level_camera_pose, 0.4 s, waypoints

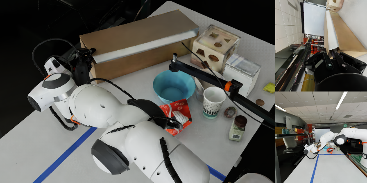R -181 981 1055, 52 9 85, 6 99 -15, 22. Camera 1132, 0 76 65, 100 0 0
R455745514552509585506599485022

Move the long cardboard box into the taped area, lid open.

R455745514552509585506599486000
